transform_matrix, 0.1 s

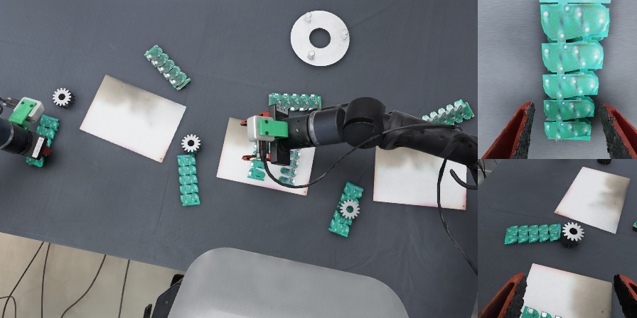R 369 59 136, -16 81 -57, 98 20 0, 59. L 293 521 25, 0 0 -100, -12 -99 0, 47. Camera 213 51 919, 15 3 -99, 17 -98 0
right matrix: -0.114 0.980 -0.161 0.369 0.558 0.197 0.806 0.059 0.822 0.002 -0.569 0.136; gripper: 0.059
left matrix: 0.992 -0.122 0.002 0.293 -0.122 -0.992 0.003 0.521 0.001 -0.004 -1.000 0.025; gripper: 0.047

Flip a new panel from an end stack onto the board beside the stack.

right matrix: -0.113 0.980 -0.166 0.369 0.556 0.201 0.807 0.059 0.824 -0.002 -0.567 0.137; gripper: 0.060
left matrix: 0.993 -0.122 0.002 0.293 -0.122 -0.992 0.003 0.521 0.002 -0.004 -1.000 0.025; gripper: 0.045
